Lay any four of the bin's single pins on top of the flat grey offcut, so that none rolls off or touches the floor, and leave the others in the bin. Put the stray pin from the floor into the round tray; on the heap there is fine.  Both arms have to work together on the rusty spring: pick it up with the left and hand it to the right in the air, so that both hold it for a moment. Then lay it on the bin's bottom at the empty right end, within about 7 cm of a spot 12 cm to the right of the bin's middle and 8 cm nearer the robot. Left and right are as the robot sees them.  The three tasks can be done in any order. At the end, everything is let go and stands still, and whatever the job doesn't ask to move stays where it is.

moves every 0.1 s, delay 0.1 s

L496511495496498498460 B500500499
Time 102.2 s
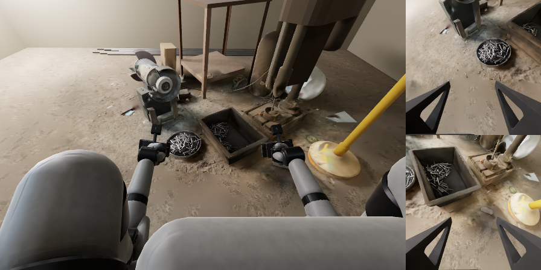C546 R587656383513567573598480501089e575602266 L442656383484565574598522501089e456602267

R501502499 L490522489491496496460
R501502498 L488531483487495494463
R501502498 L487531483487494494483
L492518491492496496500
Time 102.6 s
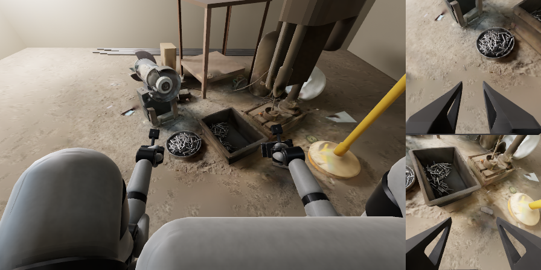C546 R587656383513567573598480501089e575602266 L438666378485576563599517504036e456601269

L494519491492497496500
L491526487489495494500
L491520489491496496500
L493519489492496496500
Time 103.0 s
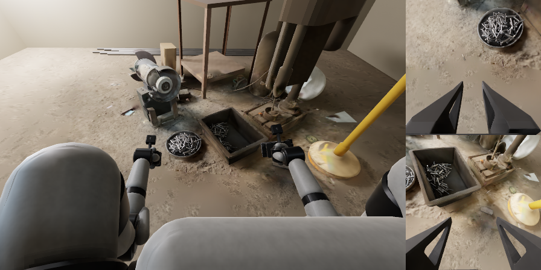C546 R587656383513567573598480501089e575602266 L435675373486584552599512507036e456599274

L492524488490495494500
L493519490492496496500
L494518490492497496500
L492524489489496494500
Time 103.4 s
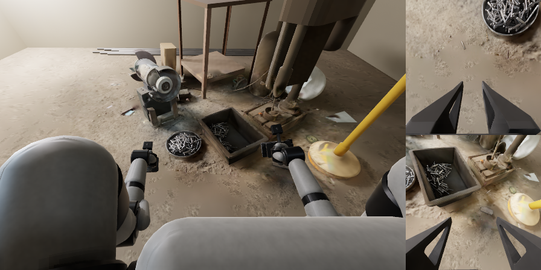C546 R587656383513567573598480501089e575602266 L433683369490591541599507510036e456594282

L492516493492496497500
L495512497493497497500
L496518494494497495500
R500503501 L500519496493498495500
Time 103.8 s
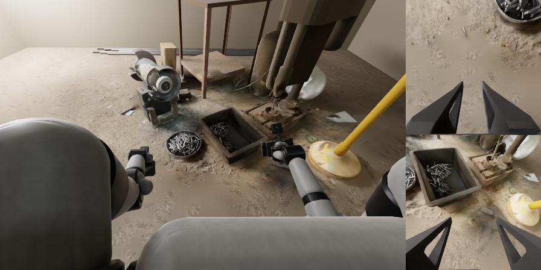C546 R584650382513566574598480500089e573600265 L426685365493595530599503515036e455583292

R501508498 L500516496495499498500e506517505
R501504498 L496521489495498498500e505520502
R501496500 L502517494494498497500
R501495501 L498522489493497496500
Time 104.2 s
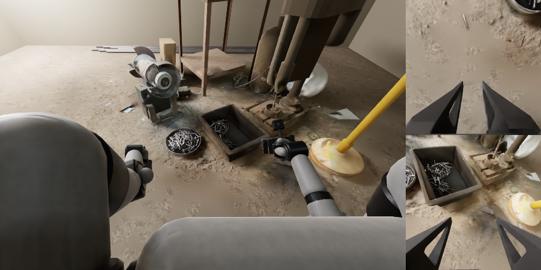C546 R585649382512567573598480501089e576605265 L425688360495598521598501518036e456584295

L497518497494497497500
L497515496495498498500
R499498500 L494521489494498498500
R500495500 L493518492494498498500
